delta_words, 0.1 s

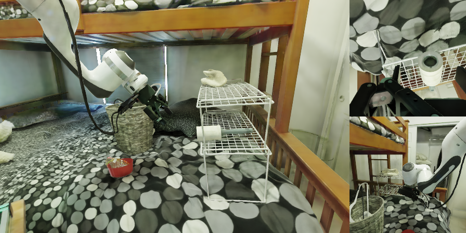R -31 243 757, 65 76 -4, 29 -20 94, 79. Camera 503, 0 29 96, 100 2 0

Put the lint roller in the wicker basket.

R right 35 down 1 away 15 tipnear 8 ccw 4 tipright 10 open 5
